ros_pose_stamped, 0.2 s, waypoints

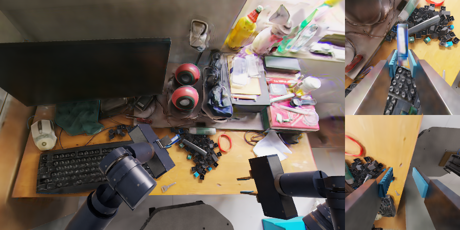R 333 -134 100, -1 21 -98, -100 -4 0, 36. L 503 108 70, 23 -47 -85, -89 -45 1, 19. Camera 386 182 735, 32 -15 -93, -12 -99 12
right_pose: {position: {x: 0.3329, y: -0.1341, z: 0.0996}, orientation: {x: -0.716, y: 0.690, z: 0.074, w: 0.072}}
right_gripper: {position: 0.0360}
left_pose: {position: {x: 0.5028, y: 0.1080, z: 0.0695}, orientation: {x: 0.822, y: -0.501, z: 0.228, w: 0.146}}
left_gripper: {position: 0.0190}

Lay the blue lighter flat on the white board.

right_pose: {position: {x: 0.3307, y: -0.1459, z: 0.1008}, orientation: {x: -0.734, y: 0.672, z: 0.074, w: 0.067}}
right_gripper: {position: 0.0361}
left_pose: {position: {x: 0.5221, y: 0.1086, z: 0.0667}, orientation: {x: 0.883, y: -0.383, z: 0.248, w: 0.108}}
left_gripper: {position: 0.0000}
